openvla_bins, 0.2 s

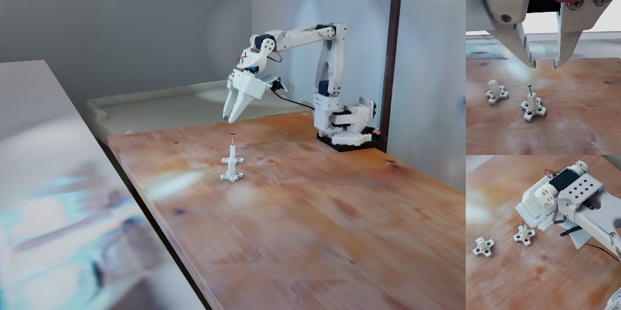R -7 -78 1133, -41 90 15, -42 -33 85, 22. Camera 409, 0 -94 -35

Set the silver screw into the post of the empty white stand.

130 134 130 126 135 127 41
